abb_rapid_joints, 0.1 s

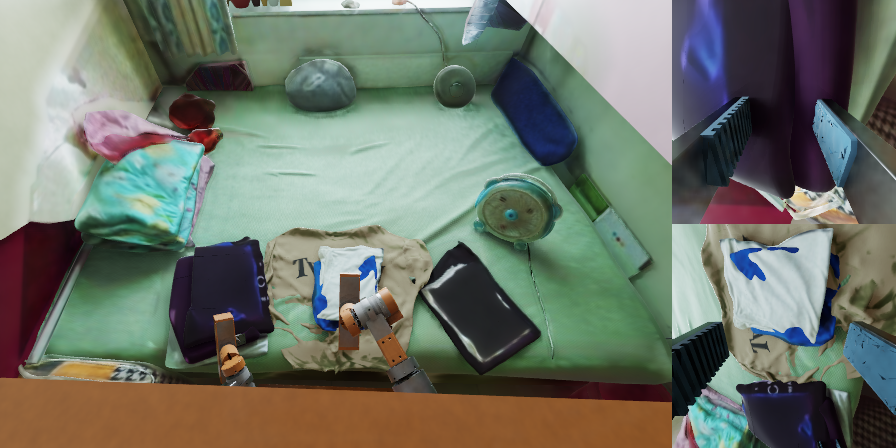R joints 105 -109 -117 -77 -25 73 121, 406 -16 221, 51 0 -86, -86 -1 -51, 76. L joints -75 -91 127 -78 52 68 17, 353 346 68, 45 42 -79, -82 -15 -55, 41. Torso joints 134. Base. Camera 61 0 1009, 61 2 -79, 3 -100 -1
T_ROB_R: MoveAbsJ [104.7,-108.8,-117.2,-77.5,-24.6,73.0,120.5], vmax, fine, tool0;
T_ROB_R: g_MoveTo 76.0;
T_ROB_L: MoveAbsJ [-74.9,-90.8,126.8,-77.9,51.9,67.6,17.2], vmax, fine, tool0;
T_ROB_L: g_MoveTo 41.0;
Set_torso [133.7];
Set_base [0.0,0.0,0.0];

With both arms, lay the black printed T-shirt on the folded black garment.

T_ROB_L: g_MoveTo 33.4;
